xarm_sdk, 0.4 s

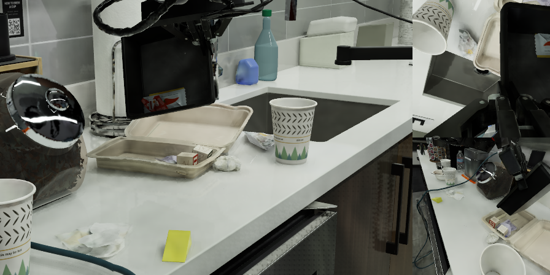R 616 470 219, 61 -11 -79, -4 99 -17, 8. Camera -592 232 366, 95 19 -25, 19 -98 0
arm.set_servo_cartesian([615.6, 469.7, 219.3, -168.0, 36.4, -170.5])
arm.set_gripper_position(75)

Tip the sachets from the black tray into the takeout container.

arm.set_servo_cartesian([619.2, 470.8, 219.0, -167.6, 37.0, -170.5])
arm.set_gripper_position(1)
